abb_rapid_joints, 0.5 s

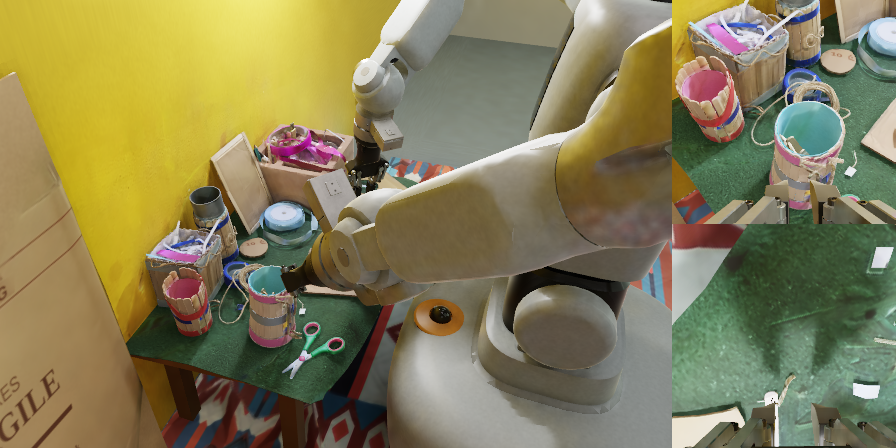R joints 37 48 -109 105 3 -19 -47, 417 -240 43, 10 -10 -99, 74 67 1, 22. L joints 70 29 -4 -134 -92 5 1, 384 228 228, 53 -42 -74, -62 -78 0, 15. Camera 136 758 789, 26 -74 -62, -95 -33 0
T_ROB_R: MoveAbsJ [36.5,48.1,-109.4,105.4,3.4,-18.6,-47.1], vmax, fine, tool0;
T_ROB_R: g_MoveTo 22.2;
T_ROB_L: MoveAbsJ [69.7,29.2,-4.1,-133.9,-91.6,5.0,0.7], vmax, fine, tool0;
T_ROB_L: g_MoveTo 14.6;

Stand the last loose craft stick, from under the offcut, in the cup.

T_ROB_R: MoveAbsJ [36.6,47.5,-111.1,106.2,0.9,-19.5,-46.4], vmax, fine, tool0;
T_ROB_R: g_MoveTo 22.9;
T_ROB_L: g_MoveTo 15.2;
